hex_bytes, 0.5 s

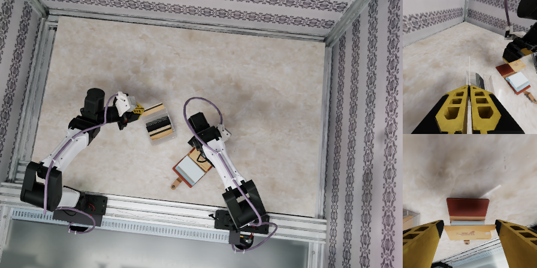R 18 1381 180, -1 100 -5, 74 -3 -67, 84. L -218 1311 322, 85 47 25, 36 -16 -92, 0. Camera 1451, 0 98 18, 100 0 0

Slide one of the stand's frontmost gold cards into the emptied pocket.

8007FB7F97F97FF8022457FD8007FF805804805FFF
